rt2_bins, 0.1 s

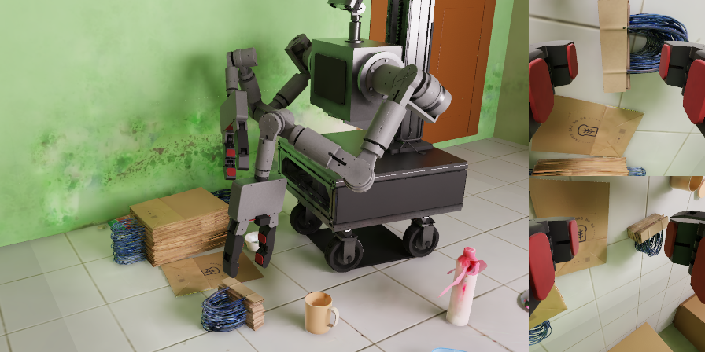R 418 -67 346, 14 57 -81, -12 82 56, 106. L 502 314 180, 15 -5 -99, 94 33 13, 106. Camera 933 1683 994, -32 -89 -34, -94 34 0

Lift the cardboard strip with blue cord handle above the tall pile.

0 128 128 128 128 128 128 0 128 128 128 128 128 128 0
